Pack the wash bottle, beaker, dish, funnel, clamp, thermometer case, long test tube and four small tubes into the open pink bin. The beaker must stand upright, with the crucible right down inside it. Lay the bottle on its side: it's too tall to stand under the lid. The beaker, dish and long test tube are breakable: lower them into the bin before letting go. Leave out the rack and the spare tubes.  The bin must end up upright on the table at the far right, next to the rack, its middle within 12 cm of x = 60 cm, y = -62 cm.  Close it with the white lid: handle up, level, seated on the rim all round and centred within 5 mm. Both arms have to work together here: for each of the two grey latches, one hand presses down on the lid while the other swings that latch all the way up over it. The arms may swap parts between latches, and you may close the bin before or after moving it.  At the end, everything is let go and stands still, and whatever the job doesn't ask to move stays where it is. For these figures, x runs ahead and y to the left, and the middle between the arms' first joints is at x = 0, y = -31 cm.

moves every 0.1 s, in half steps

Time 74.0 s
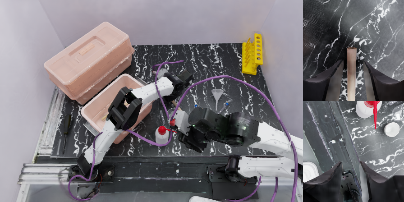C560 R526684313447582519534500594029 L516731393482583553582483555036

L499532504
L500500500500500500500
L500500500
hold
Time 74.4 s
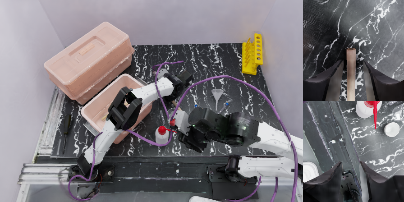C560 R526684313447582519534500594029 L517731393482583553582482555036

hold
L500500500500500500464
L500500500500500500464
L500500500500500500477
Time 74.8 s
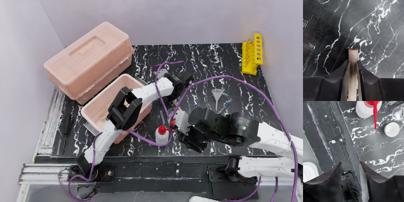C560 R526684313447582519534500594029 L516731393482583553582483555014

L502500501500500500487
L502500501500500500487
L501500502501500498487
L498472506
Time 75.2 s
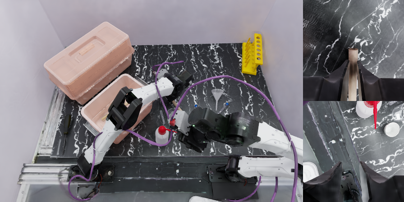C560 R526684313447582519534500594029 L516731393482583553582483555014

L495446509
L487414517
L479394523
L469394522
